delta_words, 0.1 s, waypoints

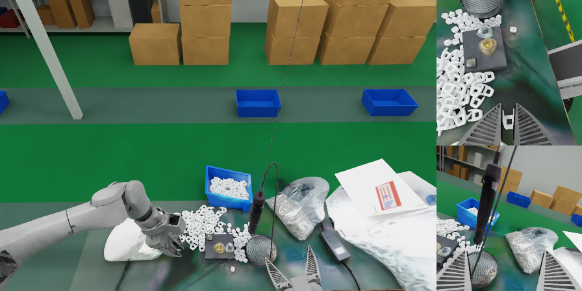R 215 809 329, -3 39 92, 95 -28 15, 119. L -129 925 393, 32 94 -5, -16 0 -99, 19. Camera 984, 1 72 70, 100 -1 0

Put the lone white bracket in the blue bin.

L right 4 up 5 away 6 tipaway 0 close 6
